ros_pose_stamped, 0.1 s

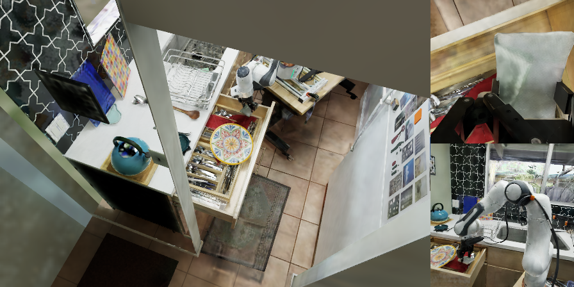R 482 102 187, -14 8 -99, -12 99 10, 63. Camera 1392 833 1693, -34 -39 -86, -75 66 -1
pose: {position: {x: 0.4817, y: 0.1017, z: 0.1871}, orientation: {x: 0.061, y: -0.995, z: -0.046, w: 0.067}}
gripper: {position: 0.0631}

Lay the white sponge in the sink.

pose: {position: {x: 0.4807, y: 0.0989, z: 0.1886}, orientation: {x: 0.063, y: -0.995, z: -0.046, w: 0.066}}
gripper: {position: 0.0405}
